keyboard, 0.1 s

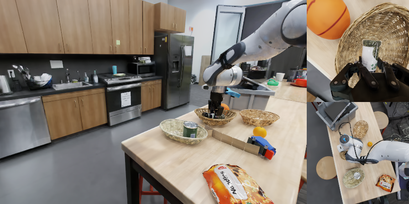R 370 370 822, 0 100 1, 9 1 -100, 48. Camera 403, 0 32 95, 100 -1 0

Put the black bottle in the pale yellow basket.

> a2 r15 s1 x40
